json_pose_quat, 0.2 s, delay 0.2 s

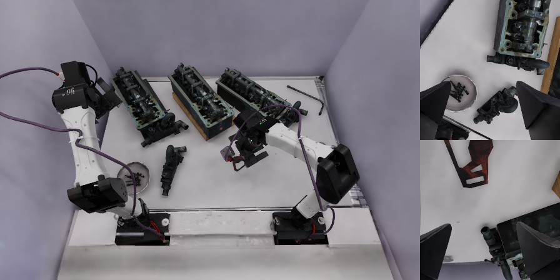R 280 -132 108, 18 11 -98, 84 49 21, 86. L 318 404 311, 55 26 -80, 63 -75 19, 86. Camera -169 40 963, 49 0 -87, -1 -100 -1
{"right": {"position": [0.280, -0.132, 0.108], "rotation": [0.053, 0.495, 0.862, 0.093], "gripper": 0.086}, "left": {"position": [0.318, 0.404, 0.311], "rotation": [0.018, -0.880, -0.351, -0.319], "gripper": 0.086}}

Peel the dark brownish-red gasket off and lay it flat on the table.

{"right": {"position": [0.273, -0.137, 0.104], "rotation": [0.049, 0.496, 0.863, 0.080], "gripper": 0.087}, "left": {"rotation": [0.019, -0.881, -0.350, -0.319]}}
